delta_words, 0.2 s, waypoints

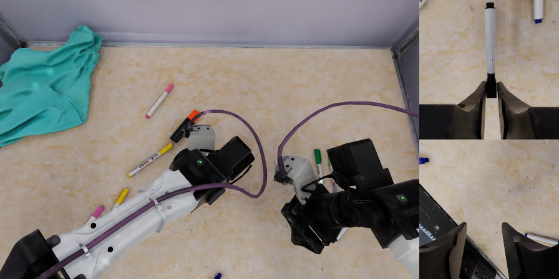R 178 616 46, -45 89 3, 62 29 73, 48. L -45 689 143, -19 91 36, 98 18 7, 12. Camera 747, 0 93 36, 100 1 0

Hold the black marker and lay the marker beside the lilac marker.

R up 1 cw 1 close 1 L right 1 up 33 away 6 tipaway 2 cw 15 tipleft 3 close 12
